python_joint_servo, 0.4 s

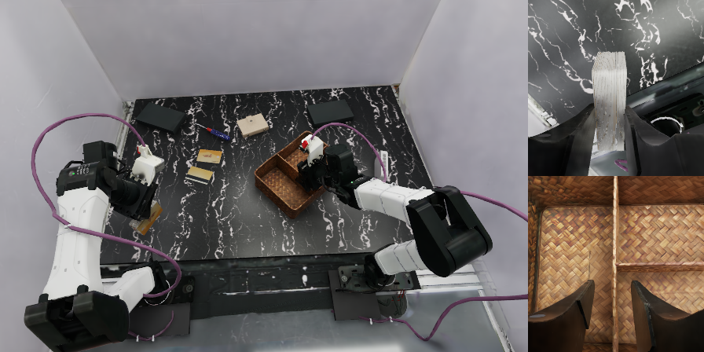R joints 23 79 30 16 -16 -8, 315 -131 84, 64 55 -53, 64 -76 -1, 36. L joints 9 60 60 -73 13 37, 179 318 170, 31 -18 -93, -49 -87 1, 25. Camera -153 11 868, 51 -2 -86, -6 -100 -1
right.servo_j([0.400, 1.376, 0.515, 0.282, -0.271, -0.145])
right.gripper.move(0.036)
left.servo_j([0.159, 1.042, 1.041, -1.273, 0.221, 0.649])
left.gripper.move(0.025)

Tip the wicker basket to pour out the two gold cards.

right.servo_j([0.248, 1.328, 0.716, 0.019, -0.399, -0.229])
left.gripper.move(0.019)
